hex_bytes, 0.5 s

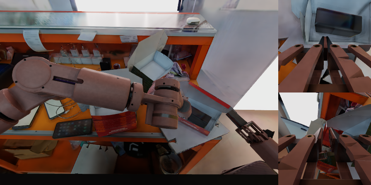R 345 414 281, -49 -16 86, 20 94 29, 13. L 189 488 332, 39 86 34, 80 -12 -59, 0. Base. Head 0 46. Camera 575, 0 72 69, 100 0 0

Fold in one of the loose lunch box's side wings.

8028017BE800800800D46800800800800800800FFF800800800800800
